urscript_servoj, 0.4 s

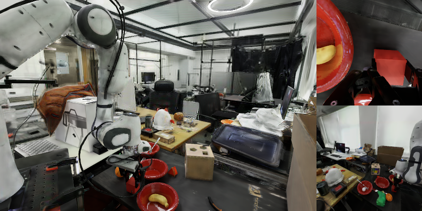R joints 3 50 -1 -134 -2 185 -28, 433 24 43, -1 1 -100, -53 85 1, 49. Camera 164 -563 564, 57 80 -21, 82 -58 1
servoj([0.0486, 0.8795, -0.0100, -2.3354, -0.0398, 3.2213, -0.4851])
rq_move(115)

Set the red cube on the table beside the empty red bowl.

servoj([0.0661, 0.8875, -0.0191, -2.3334, -0.0291, 3.2348, -0.4655])
rq_move(230)
